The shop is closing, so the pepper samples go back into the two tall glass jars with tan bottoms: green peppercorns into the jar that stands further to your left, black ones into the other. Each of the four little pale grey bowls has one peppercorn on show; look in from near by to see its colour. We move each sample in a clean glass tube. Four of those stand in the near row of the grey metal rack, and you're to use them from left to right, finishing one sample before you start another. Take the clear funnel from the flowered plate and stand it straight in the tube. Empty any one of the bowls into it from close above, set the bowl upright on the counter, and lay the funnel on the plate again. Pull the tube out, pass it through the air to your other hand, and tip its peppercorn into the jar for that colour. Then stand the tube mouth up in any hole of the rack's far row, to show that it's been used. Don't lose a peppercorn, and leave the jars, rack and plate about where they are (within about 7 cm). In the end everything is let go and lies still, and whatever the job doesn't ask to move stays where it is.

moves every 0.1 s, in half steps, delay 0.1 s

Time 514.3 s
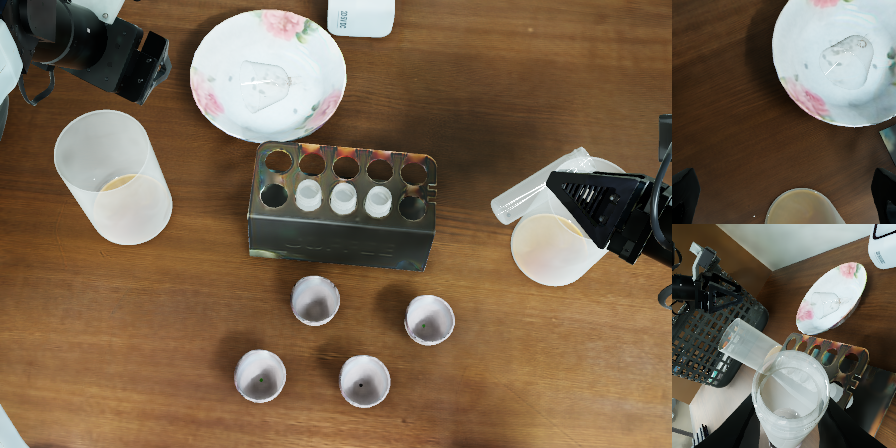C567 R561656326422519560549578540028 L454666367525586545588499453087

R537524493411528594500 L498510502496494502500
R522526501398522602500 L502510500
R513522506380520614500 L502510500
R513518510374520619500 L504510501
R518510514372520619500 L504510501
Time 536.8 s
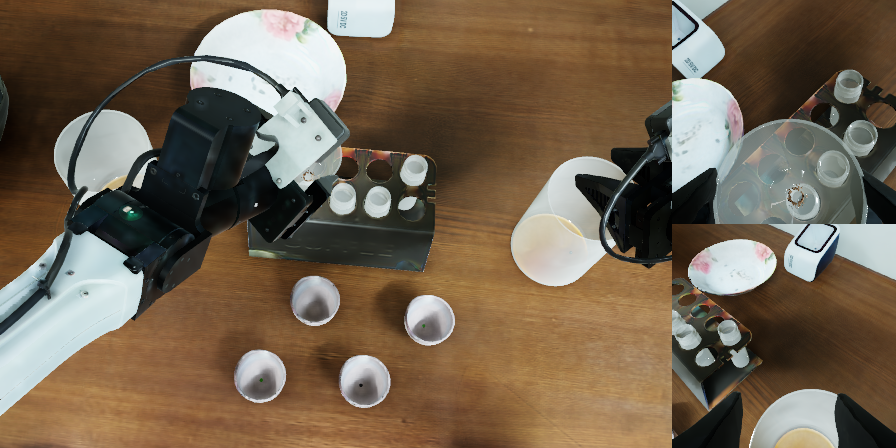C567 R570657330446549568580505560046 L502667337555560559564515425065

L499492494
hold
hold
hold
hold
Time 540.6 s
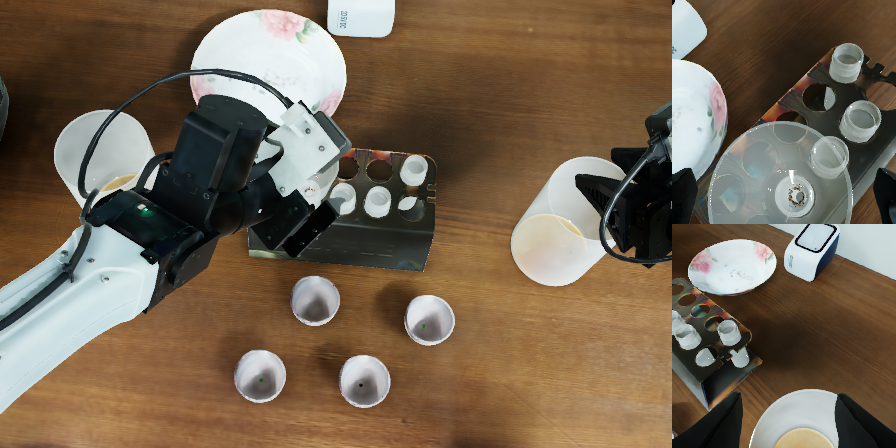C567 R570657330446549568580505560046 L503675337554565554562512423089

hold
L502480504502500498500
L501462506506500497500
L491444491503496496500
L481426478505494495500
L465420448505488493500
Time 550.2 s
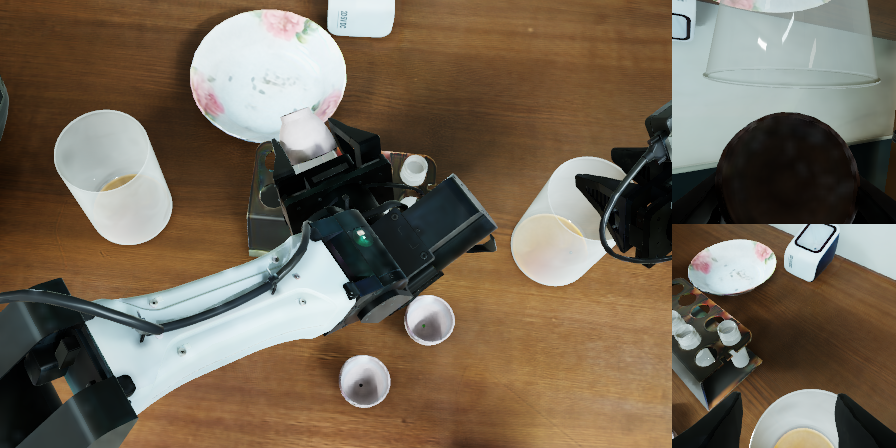C567 R570657330446549568580505560046 L500660340461529588409504459055

hold
hold
hold
hold
hold
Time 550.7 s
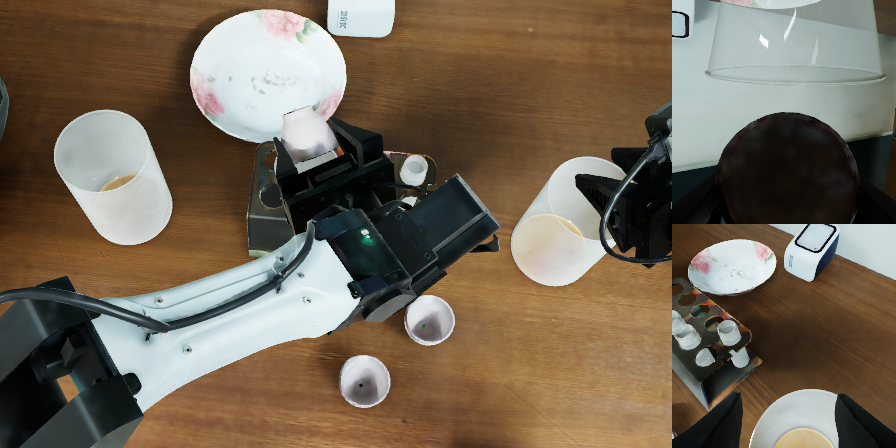C567 R570657330446549568580505560046 L500660340461527588409503458055

L499500494499500490500
L501498490499502480500
L501494476500502456500
L499490460501502431500
L490490437498498404500
L484496421493494384500
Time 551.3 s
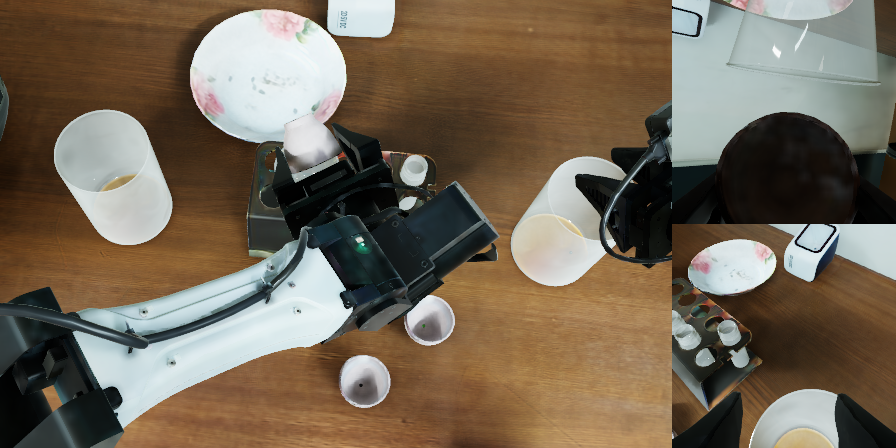C567 R570657330446549568580505560046 L501659337466533588411518459055

L482518410487488367500
L485536401480486357500
L486560395469480355500
L490572392461476354500
L492588392451470357500
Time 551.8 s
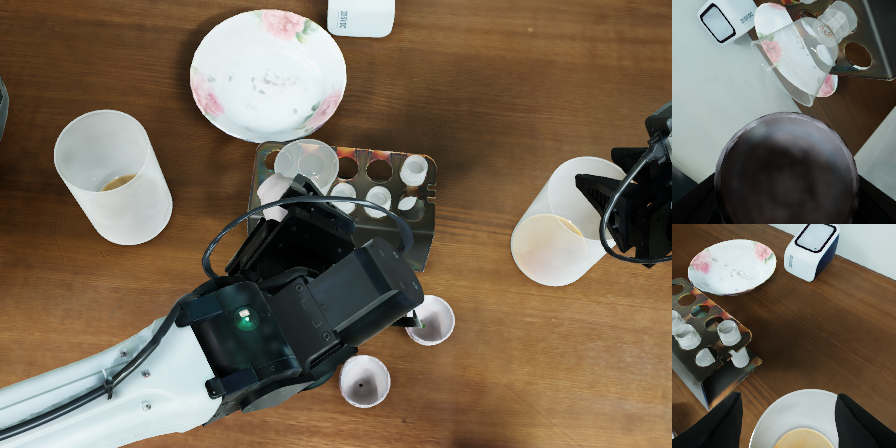C567 R570657330446549568580505560046 L496661320495554584451572451055

L492600390443466358500
L494614392434462363500
L492622392427460368500
L495628400422460381500
L494630406419460389500
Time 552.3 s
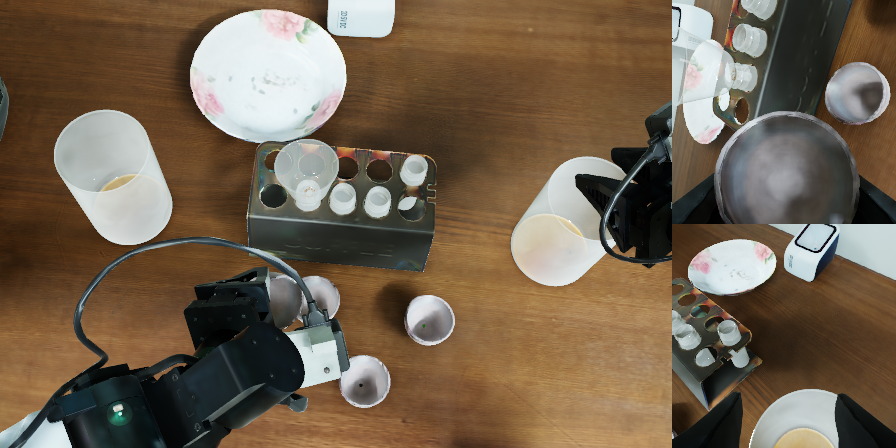C567 R570657330446549568580505560046 L492679301530565570528564428055

L494622424426464409500
L492612437432468424500
L494592454447476446500
L491580465457484461500
L493564475471492478500
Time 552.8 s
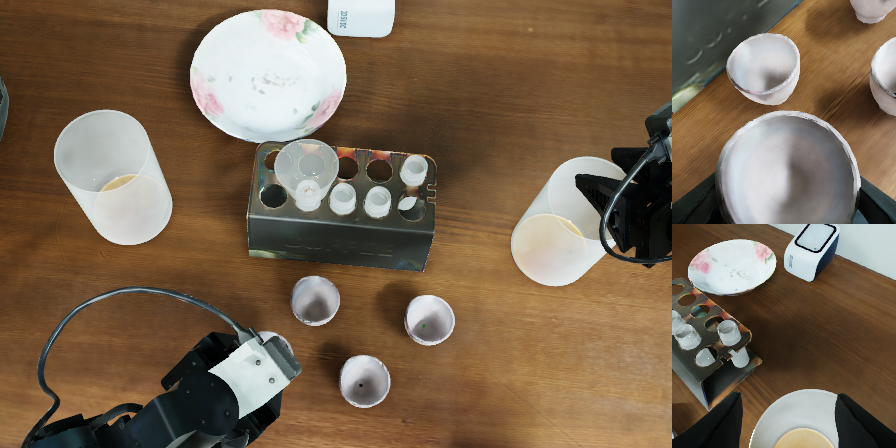C567 R570657330446549568580505560046 L491697291551564557565514426055

L489558477478496489500
L491544477483500494500
L490532481487500496500
L492522483489502495500
L492520483489502495500
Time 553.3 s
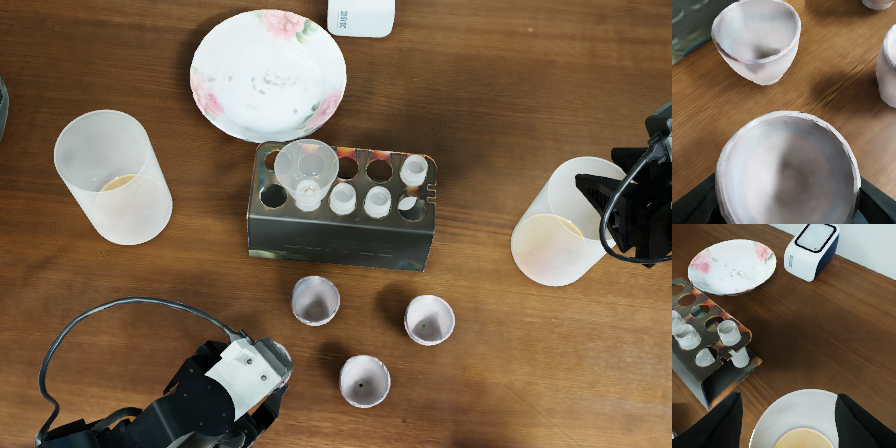C567 R570657330446549568580505560046 L491703291552565555569505428055

L492520483491502495500
L492520485492502497500
L492514487492502497500
L497506494
L499502496
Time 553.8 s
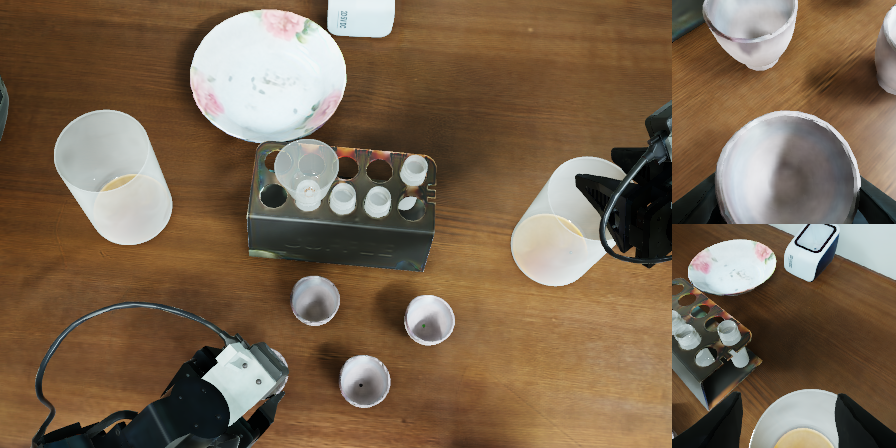C567 R570657330446549568580505560046 L489706289553567552569502427055

hold
hold
hold
hold
hold
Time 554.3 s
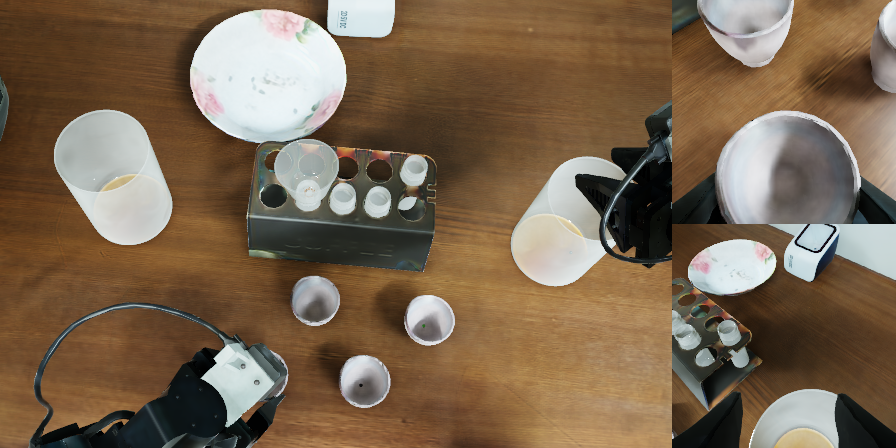C567 R570657330446549568580505560046 L490706288555567551568500427055

hold
L498500500502500502523
L498500500502500502523
L498502500500500502513
hold
hold
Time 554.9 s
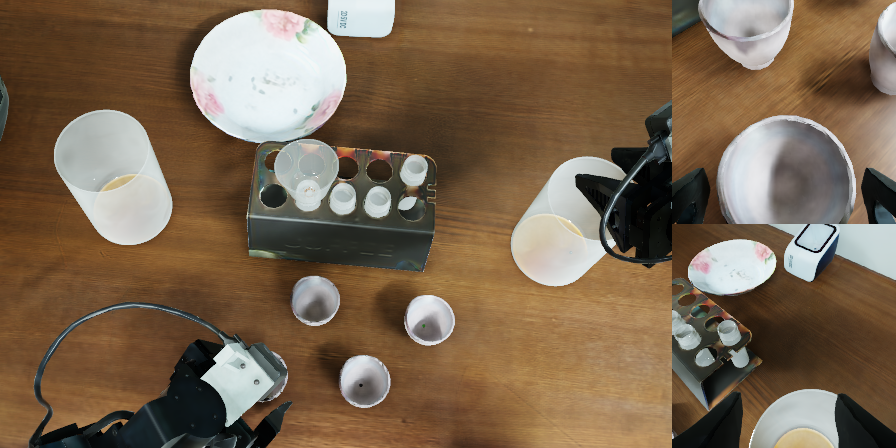C567 R570657330446549568580505560046 L490705288555566551568500427077

hold
L508480503502500498500
L517456508505500493500
L518422512507498489500
L518394516508498487500
L518370532510492485500
L518356548510488483500
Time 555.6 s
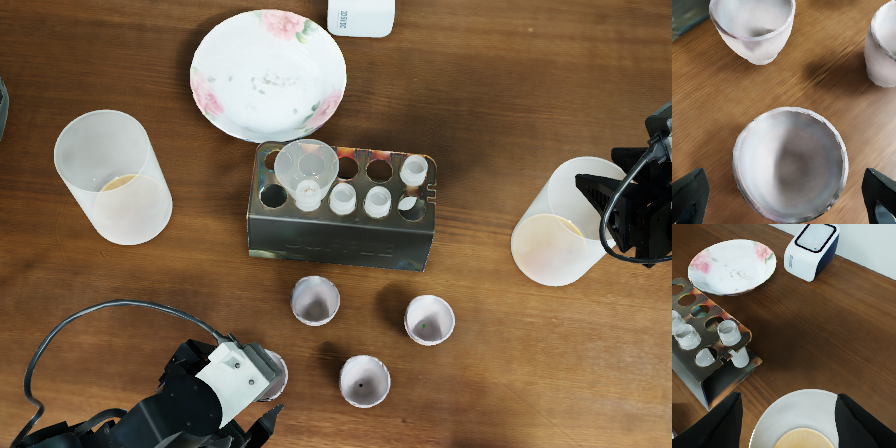C567 R570657330446549568580505560046 L488700287553569550568501427077

L520356580510480485507
L523366600509476489507
L528390619505474493507
L529412631504476498505
L533432633506480497506
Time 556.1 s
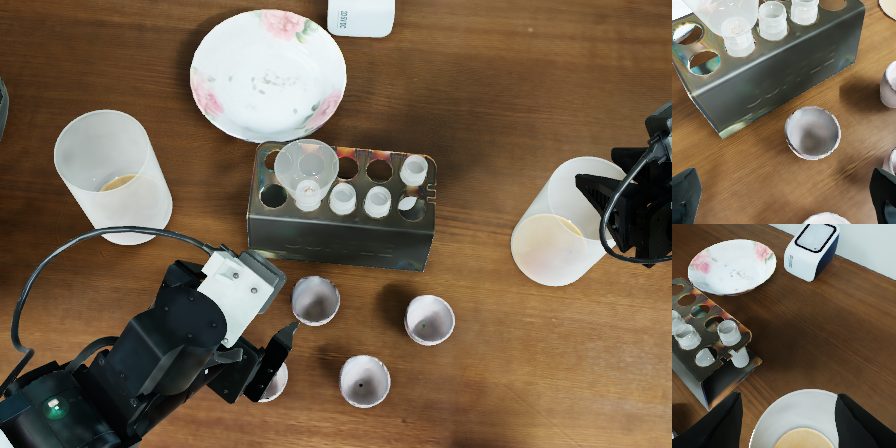C567 R570657330446549568580505560046 L490678305545565561580500440086

L539444630507486495500
L541456614509492495500
L541470598509496495500
L538486576508500497500
L534494564506502497500
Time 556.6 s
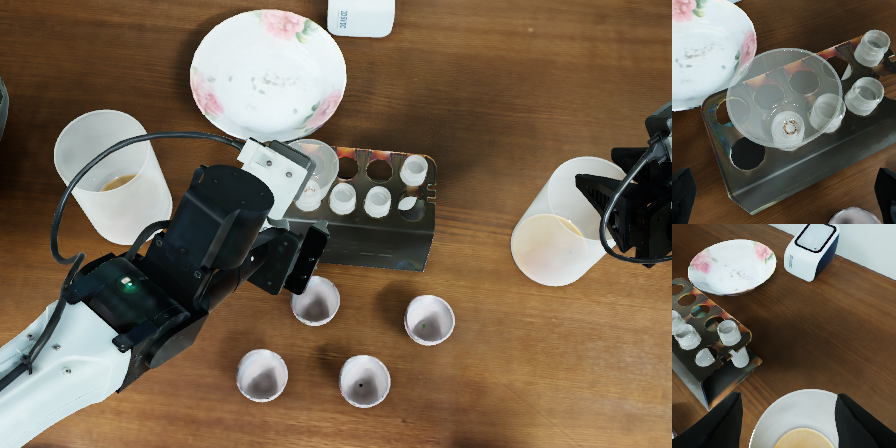C567 R570657330446549568580505560046 L496674328538565566587500450090

L533496554506502497500
L531496550508502497500
L527492541508502497500
L523488535506502497500
L518480528506502497493
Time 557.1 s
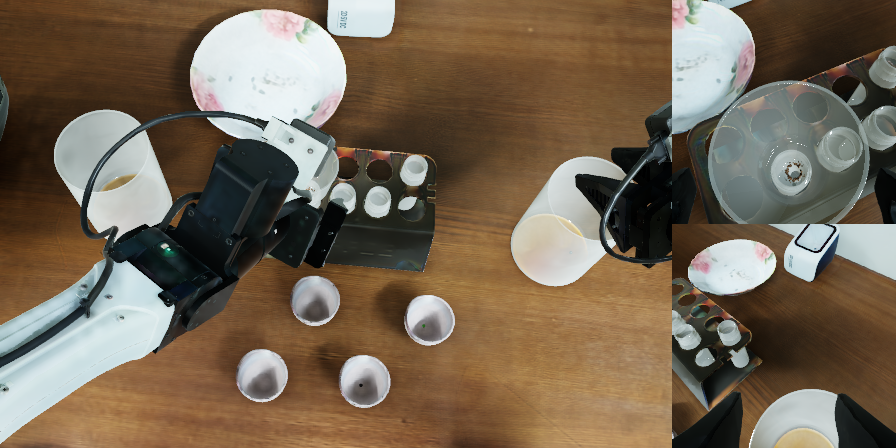C567 R570657330446549568580505560046 L500679335537566566587500450090

L515474524507502495493
L515472520507502495500
L512474519507502495500
L512474519507502495500
L512474519508502497500
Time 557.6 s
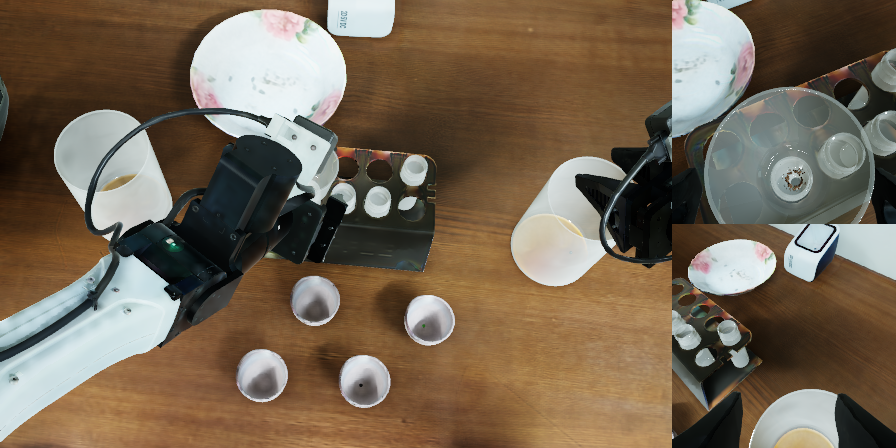C567 R570657330446549568580505560046 L501679336537565566587500450084

L510480515506502497500
L507488509
L502496504
hold
hold
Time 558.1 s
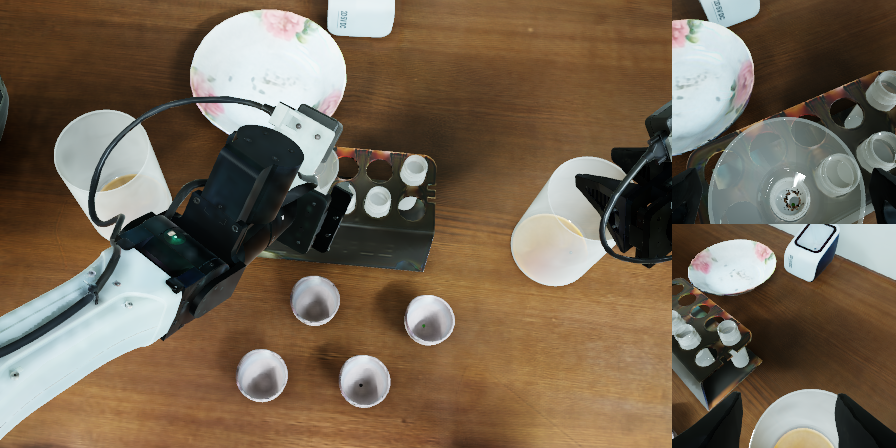C567 R570657330446549568580505560046 L502676338539563567586500450084

hold
L500500502500500500495
L500500500500500500495
L500500500500500500492
L500500500500500500492
L500500500500500500492
L500500500500500500492
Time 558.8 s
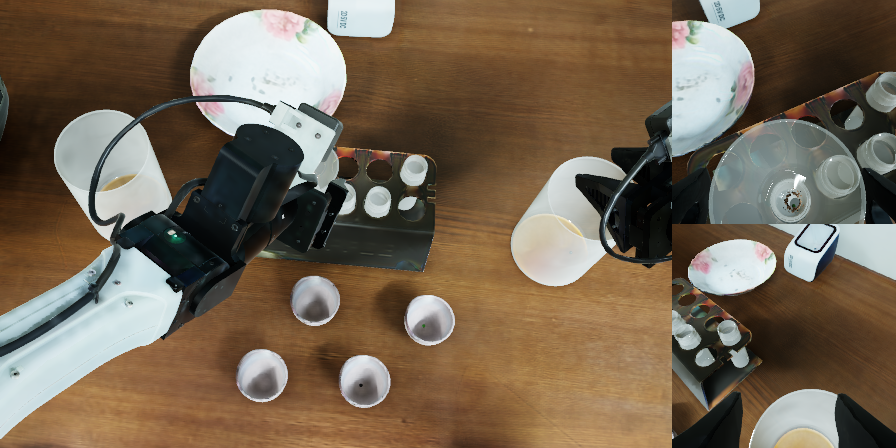C567 R570657330446549568580505560046 L502676338539563567586500450073

L500500500500500500492
L500500500500500500492
L500500500500500500494
L500500500500500500495
L500500500500500500495
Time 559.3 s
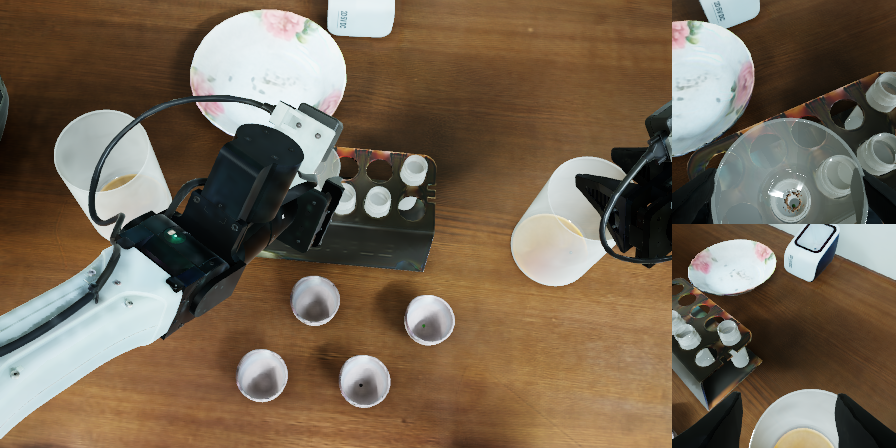C567 R570657330446549568580505560046 L502676338539563567586500450065

L500494500500500500506
L502490502
L502480502
L500474498
L499462496
L499448496
L500430500
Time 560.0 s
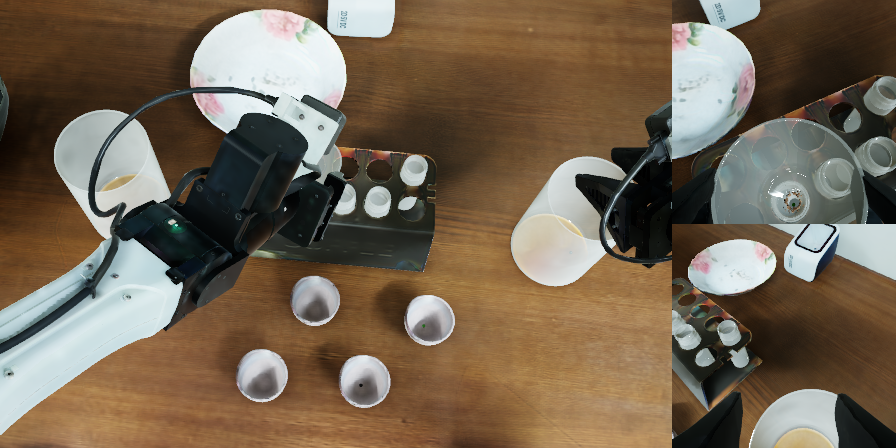C567 R570657330446549568580505560046 L502674339538565566586501450065

L500418500505498493500
L494418515500490486500
L487424528493482481500
L473454558476460467500
L468488581460444455500
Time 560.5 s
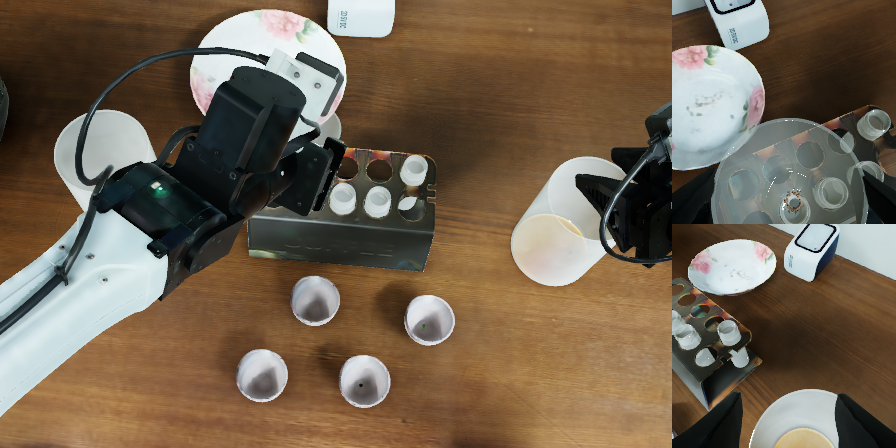C567 R570657330446549568580505560046 L501661343537565567589496454065

L462540598440426443500
L462570598427414435500
L466582595424406427500
L471582590426400425500
L476588582426396427500
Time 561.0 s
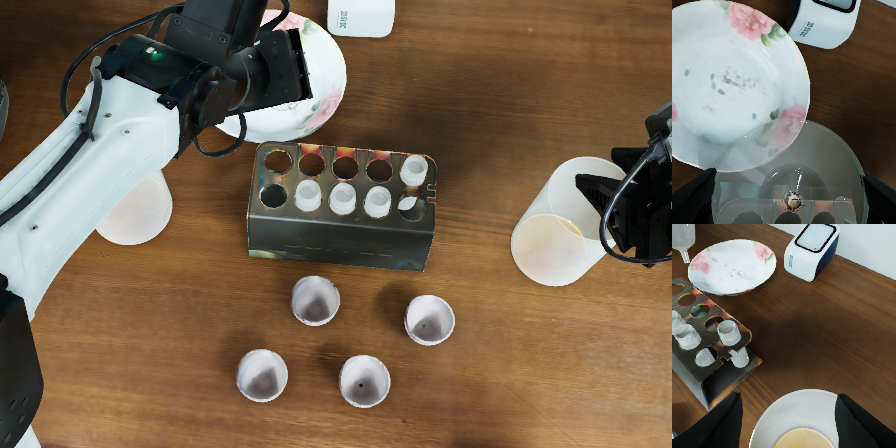C567 R570657330446549568580505560046 L492670365528578555591460511065

L479594575424394429500
L484598565427396435500
L485600558430398441500
L489592542439412451500
L494584529448424460500
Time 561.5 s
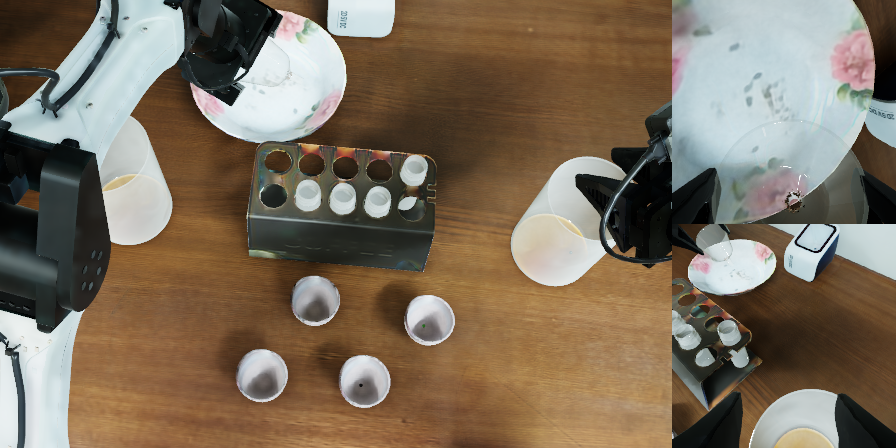C567 R570657330446549568580505560046 L485690382530589535544455578065

L500568512462446471500
L503554506473462479500
L504540498482478488500
L503530496489488493500
L503520496492492497500
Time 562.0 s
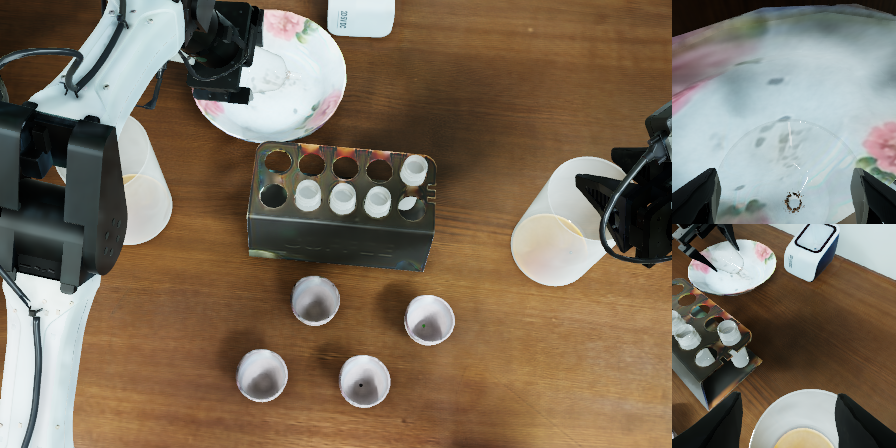C567 R570657330446549568580505560046 L484701385534590527515466593065

L501516494492494499500
L501516492492494499500
L501516490492496499500
L500516488492496499500
L501516490492496499500
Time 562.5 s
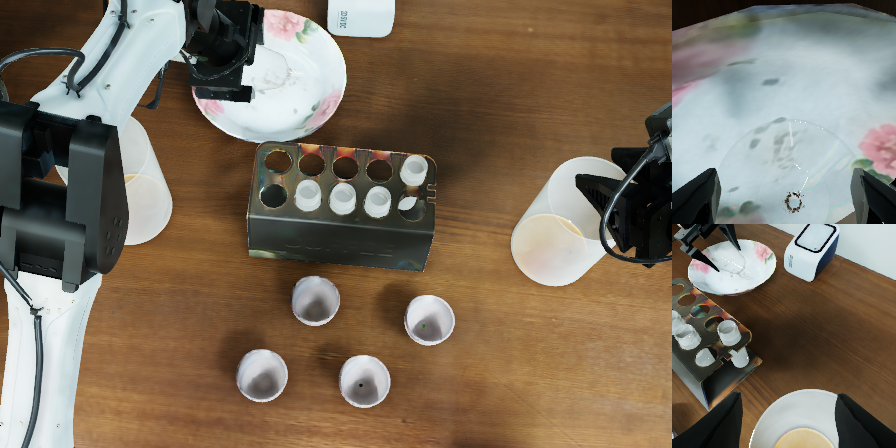C567 R570657330446549568580505560046 L484702386534590528513466593065

L501516490494496499500
L499514492
L499508494
L499508494
L499508494
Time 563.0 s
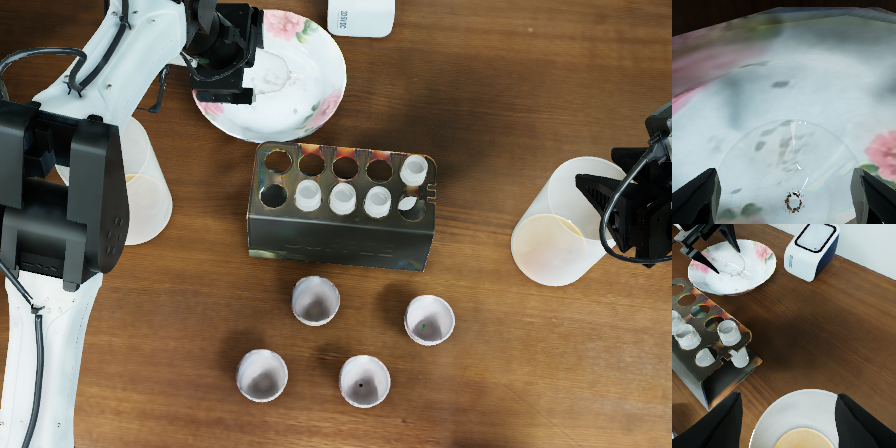C567 R570657330446549568580505560046 L484703385534590526511468594065

L499506494
L499504496
hold
L500496500
L500494500
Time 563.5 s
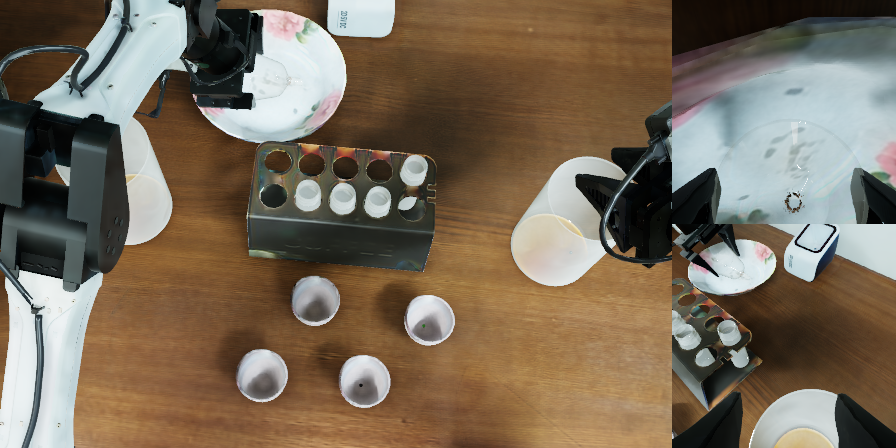C567 R570657330446549568580505560046 L484704384534591525511470595065

L500494500
L500494500
L500496500
L500496500
L500496500
L500496500
L500496500
L500496500
hold
L500496500500500500514
L500496500500500500514
L500494502500500500509
L500494502
L500494502
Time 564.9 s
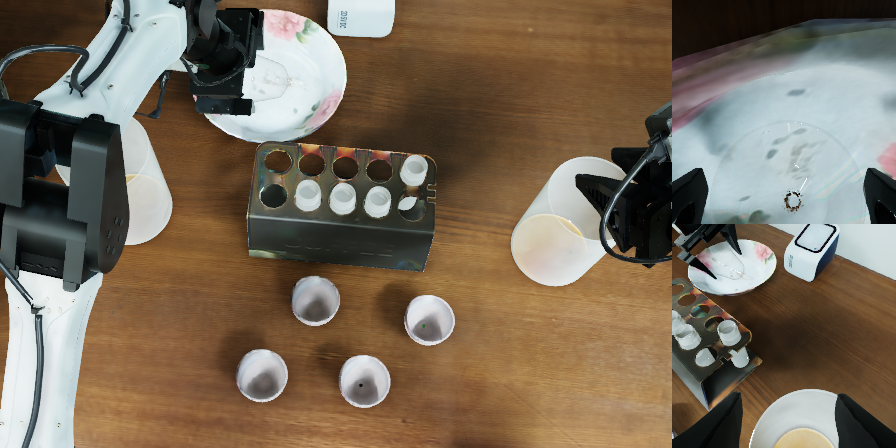C567 R570657330446549568580505560046 L484705384534591525511470595079

L501492504
L500490498
L501488492500502500500
L502466484504508501500
L503442473506514503500
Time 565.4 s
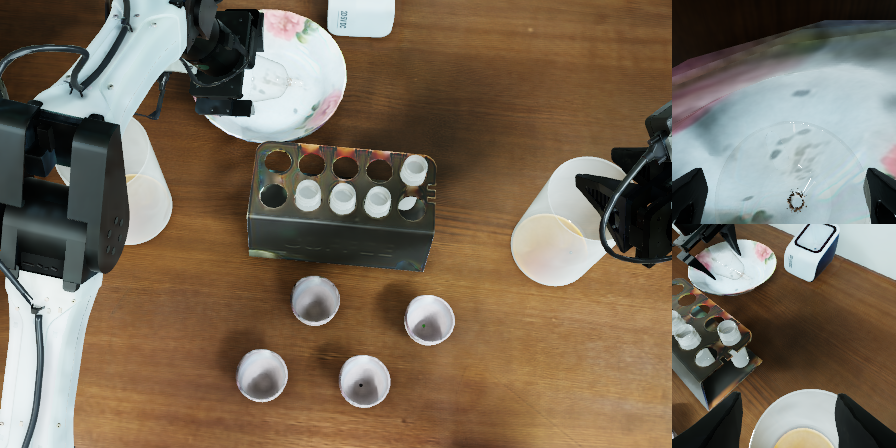C567 R570657330446549568580505560046 L484705383534591524511471595079

L509412459523536505495
L514392450539556505495
L517390431558580511492
L525398414570598513494
L529420393579610520491
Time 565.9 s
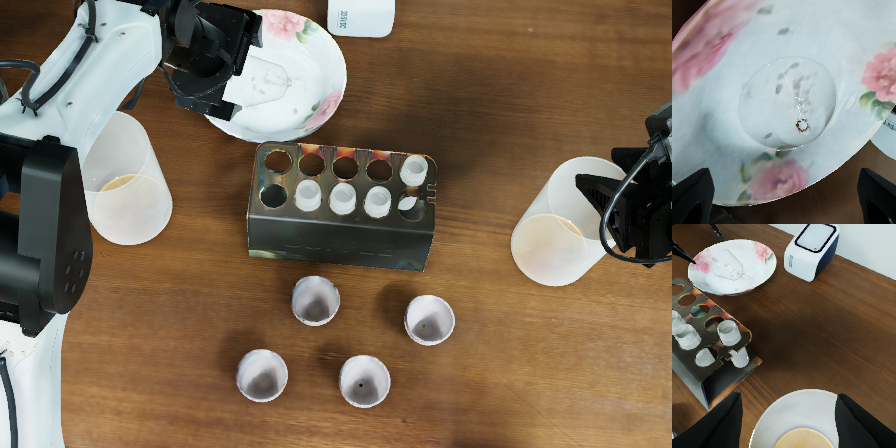C567 R570657330446549568580505560046 L483688375538586533534453581071

L534436385584614525494
L533456381589614531492
L535466383593612532495
L536480388597608534493
L535490393599604536495
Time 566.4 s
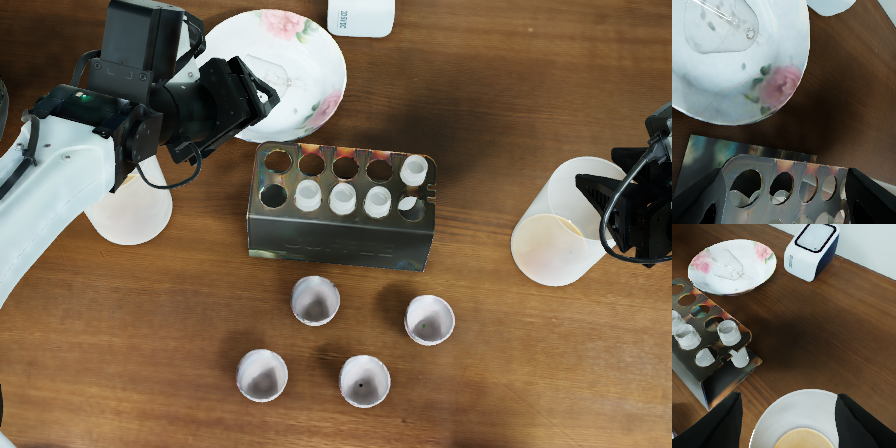C567 R570657330446549568580505560046 L488675354555568548574434508059

L536504405602596537493
L535514413604590537495
L535526429597580536493
L533534441589570533495
L529532458570554527500
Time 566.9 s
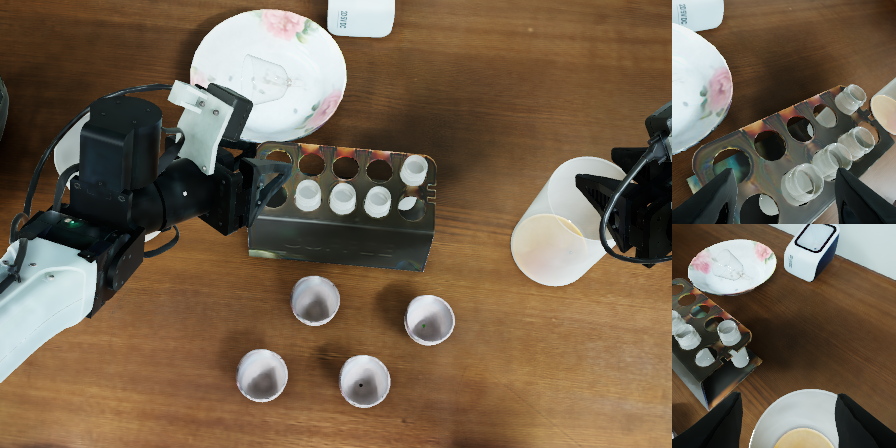C567 R570657330446549568580505560046 L493675339572546552568470433048

L524532467553542521500
L517534476530528514500
L514536480513518510500
L510528483505512507500
L510522487503510506500
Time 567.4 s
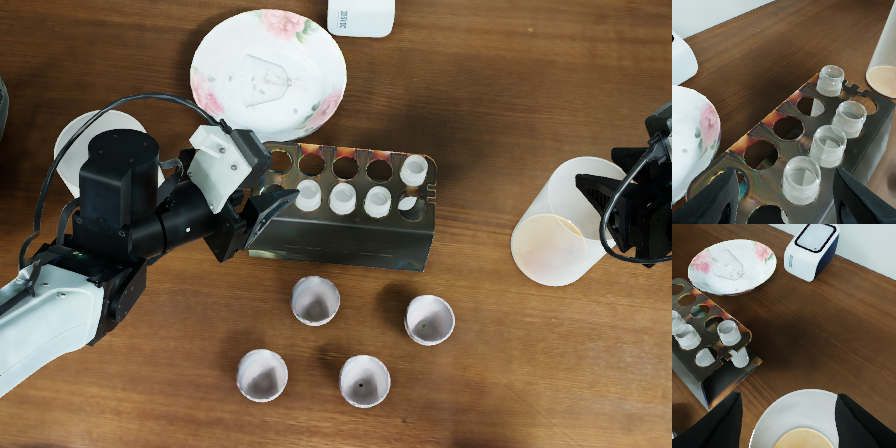C567 R570657330446549568580505560046 L495676336577538551556498417047

L508522487501508504500
L508522487498508502500
L507518489498506502500
L505510493
L504504498
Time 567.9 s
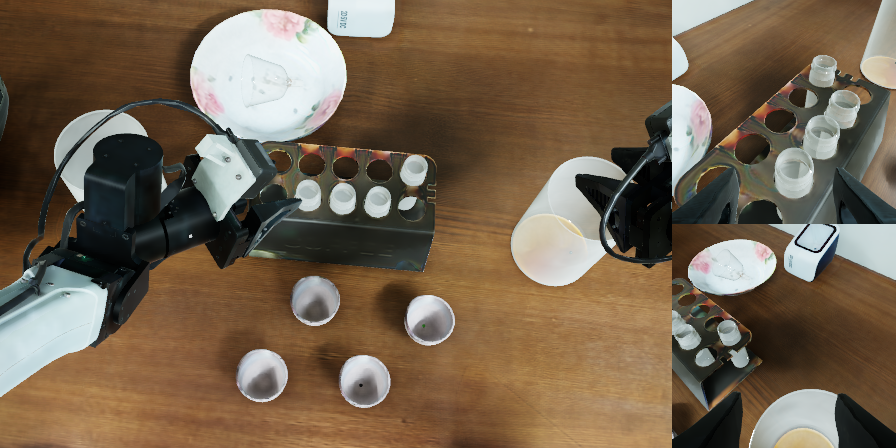C567 R570657330446549568580505560046 L496679334579539548553499415047

hold
hold
hold
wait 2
L505500505
L509502509502498500500
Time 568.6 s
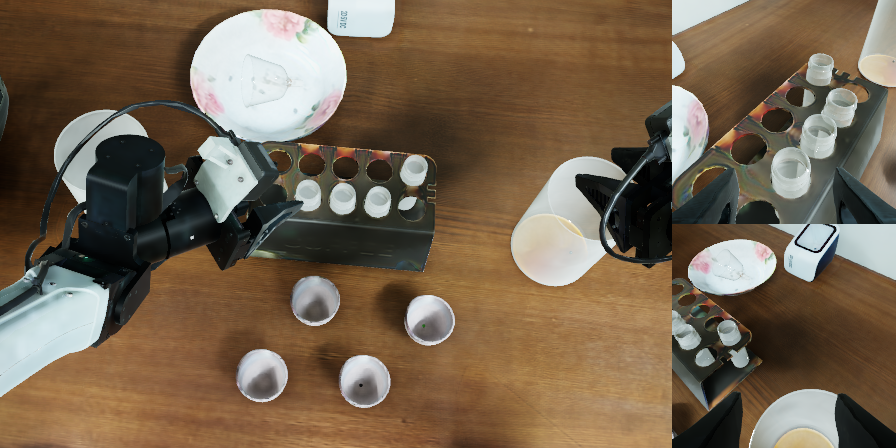C567 R570657330446549568580505560046 L496679334579539547552499415047

L518510514
L520516518
L514520518498494500500
L509516521498492500500
L507508521500492500500
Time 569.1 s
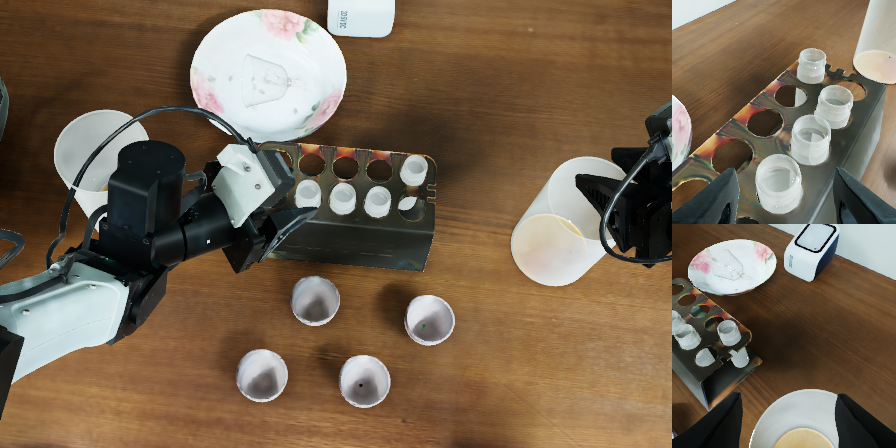C567 R570657330446549568580505560046 L500683334580539546549500413047

L507506519500492500500
L507504521500492498500
L507502521500492498500
L505504520498492500500
L504502518498492500500
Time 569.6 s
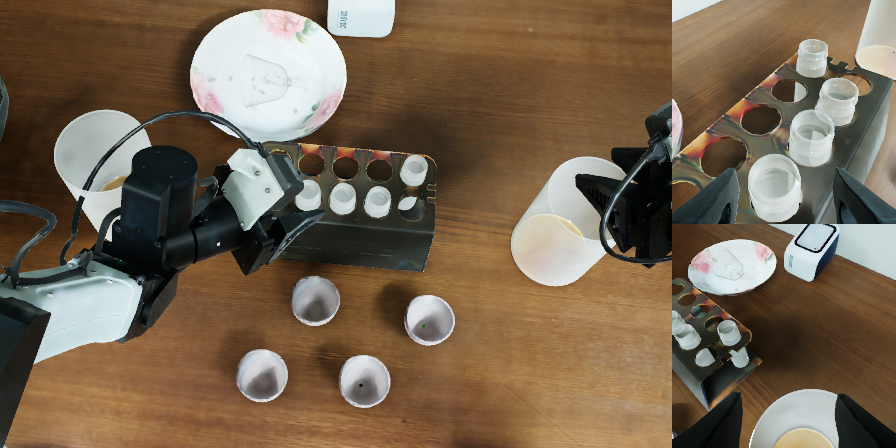C567 R570657330446549568580505560046 L502687335580539545549500413047

L503494520500492498491
L501490520502492498491
L499488520502492498500
L498490518500494498500
L498490516500494498500
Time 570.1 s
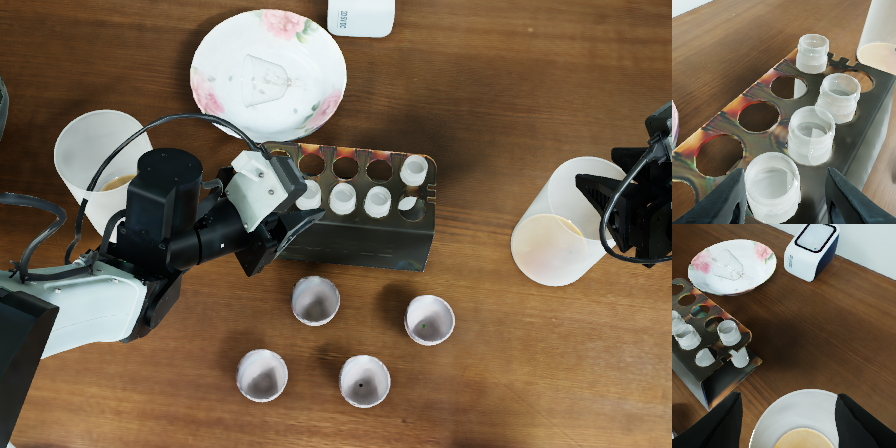C567 R570657330446549568580505560046 L503688335580539546550500413039

L498490516500494498500
L498490516500494498500
L500490516
L500492512
L499496506
L498498502
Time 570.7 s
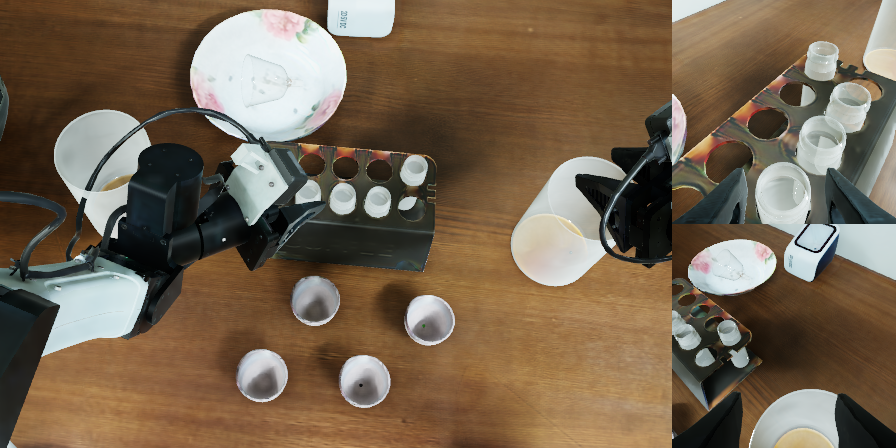C567 R570657330446549568580505560046 L503687337579539547552499414039

hold
hold
L500498502500500502495
L500498502500500502495
L500498500502500500492
L500496500502500500492
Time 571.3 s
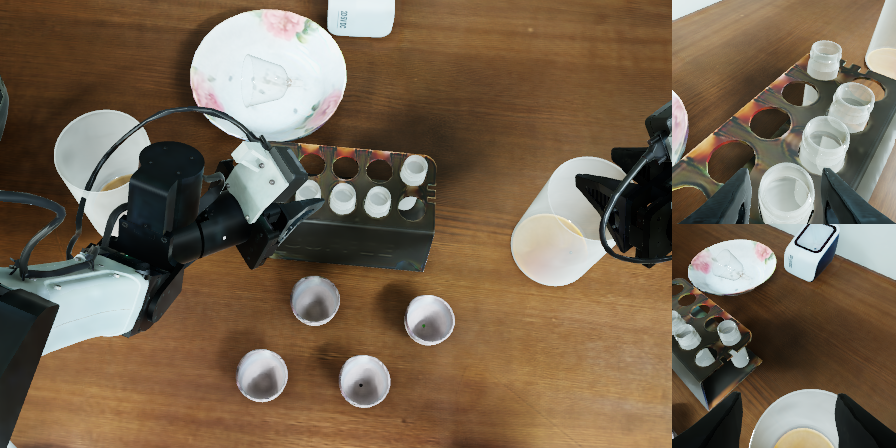C567 R570657330446549568580505560046 L503687337579539548552499415033

L500498498502500500492
L500500498502500500492
L500500498500500500493
hold
hold
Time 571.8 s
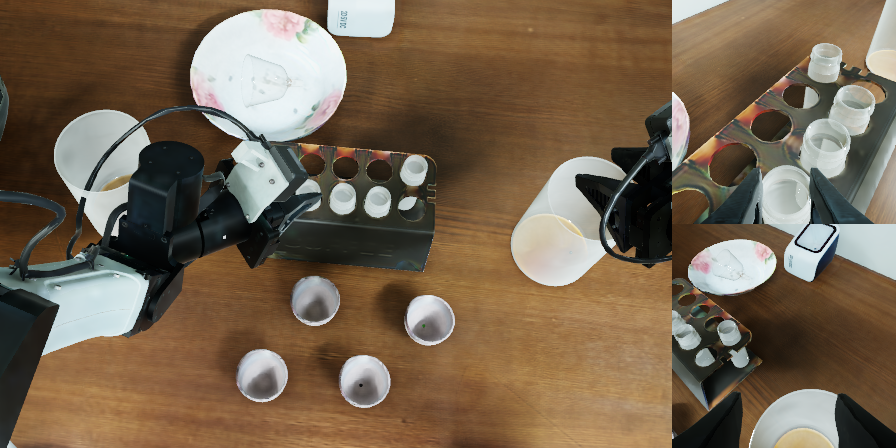C567 R570657330446549568580505560046 L503687337579539548552499415022

hold
L500496498500500500506
L500490500
L500478500
L500464500
R490502501500494498500 L500444502
R482502504501488496500 L502426504506502497500
R449504511501468494500 L505408505509502495500
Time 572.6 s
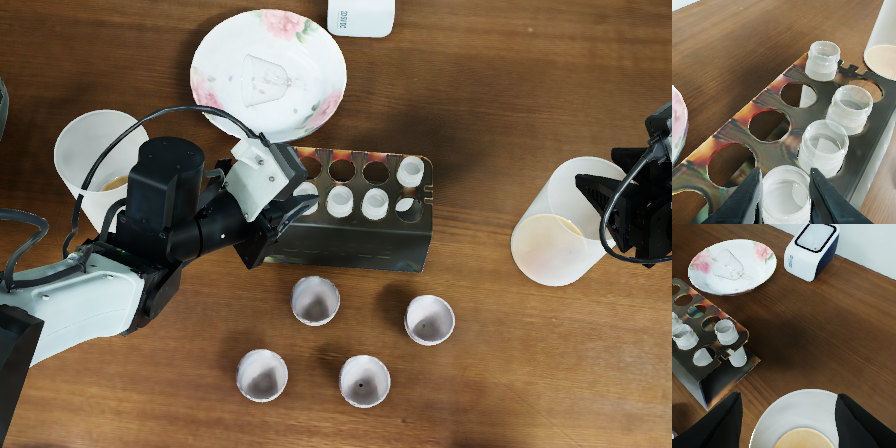C567 R569657330446549568580505560046 L502685336577543547553497415022

R418506521503450490500 L507402507511502493500
R383502533506428487500 L507400505511502493500
R364500540513414488500 L507400505509502495500
R350500544517406490500 L506396503509504495500
R344502542521404493500 L508394501511508493500
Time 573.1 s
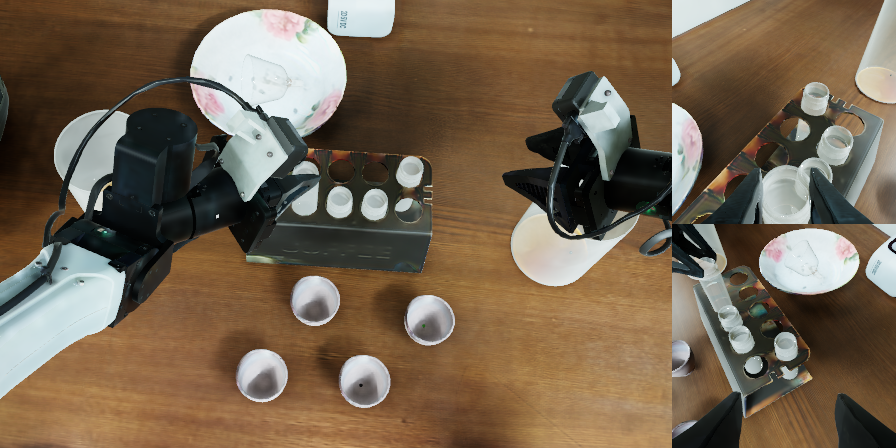C567 R549660333426555538550508586046 L502672336577543547553497415022

R345500536522406499500 L510400499511518493500
R349500530523410505500 L511408494511530493500
R374498520521426507500 L511420493513542492500
R395498516521440509500 L507430495513552492500
R433494509517462510500 L509448495511550494500
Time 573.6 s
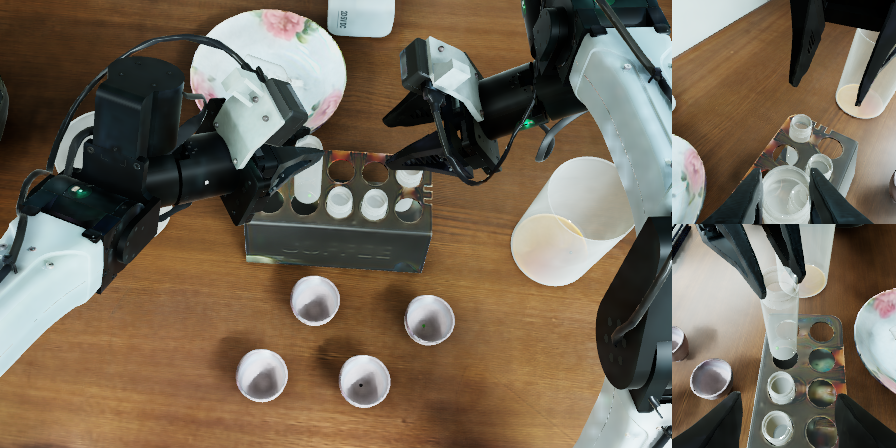C567 R519662338417555491494508600046 L503659337582542538543496410022

R457496508513476508500 L509464495511548494500
R476496505509488507500 L509470495509536493500
R484498504505492505500 L508470499509526493500
R486498504502494504500 L506474497509518493500
R488500504502496504500 L504478498507514493500
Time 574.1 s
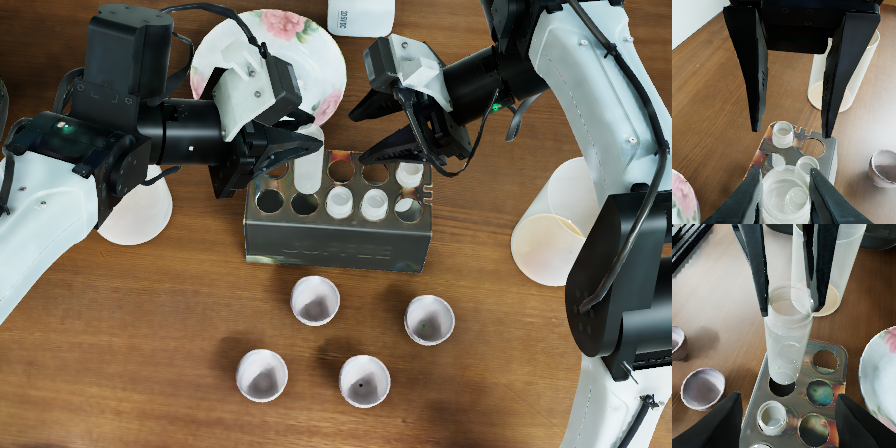C567 R513661339417554484482502598046 L503656337588542521525497403022

R488500502501496504500 L502484498505510493500
R488500502 L502484500503508494500
R490502501 L502486500503508494500
R494500501 L502488500501506496500
L502492498
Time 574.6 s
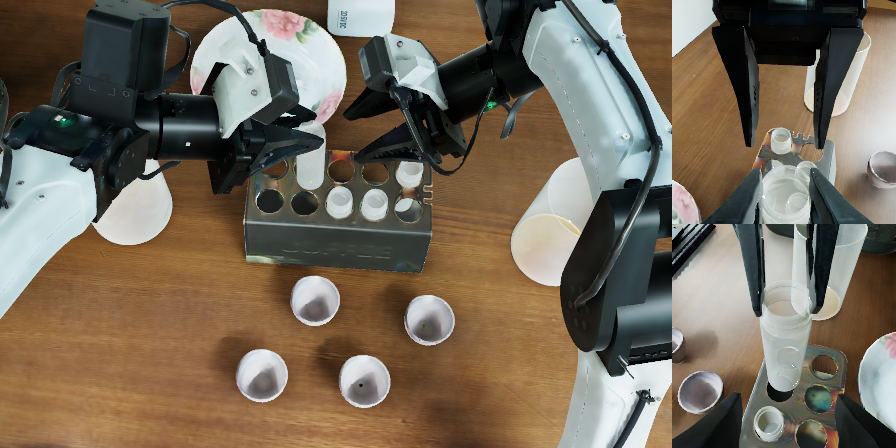C567 R512662339417553483481501598046 L503654337590540519522498402022

L502496498
hold
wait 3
R494504497
R489506491496502499500
R478506485494502499500
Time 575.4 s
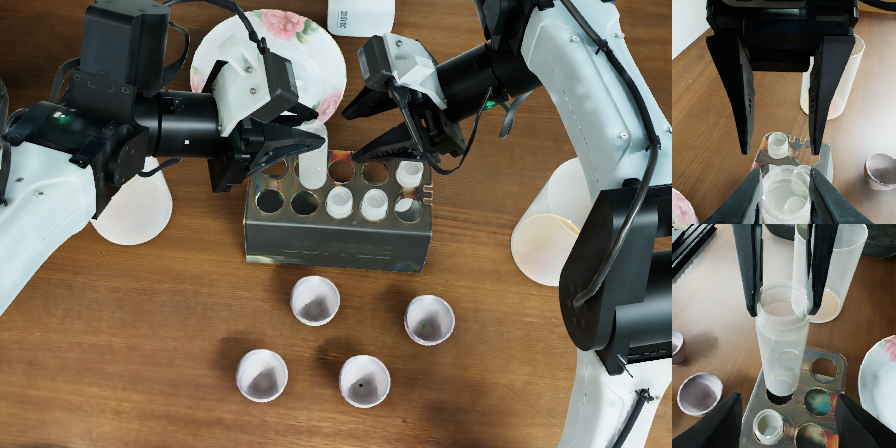C567 R511661339416552483480501598046 L504653337590539518520498402022

R473506481492502497500
R473502479490504497500
R477494481494504499500
R486490482494504499500
R488482483
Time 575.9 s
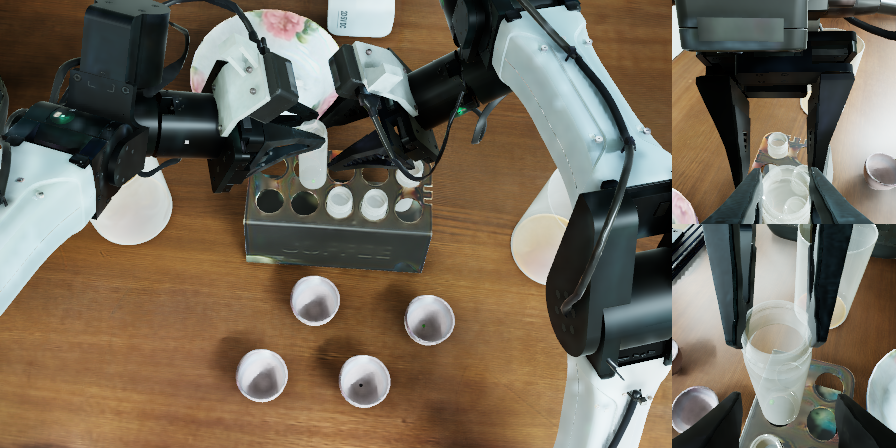C567 R505664338417552480479503598046 L504653337590539518520498402022

R488480485
R490478485502504500500
R492478485
R494476487504502501500
R498480488502502500493
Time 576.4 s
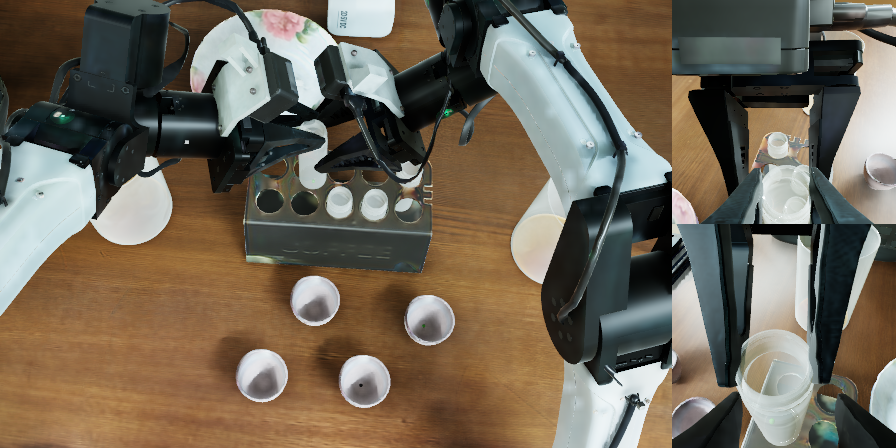C567 R502664338417552481479503598046 L504653337590539518520498402022

R500482488502502500493
R503482490
R503482490
R503482490
R505482489
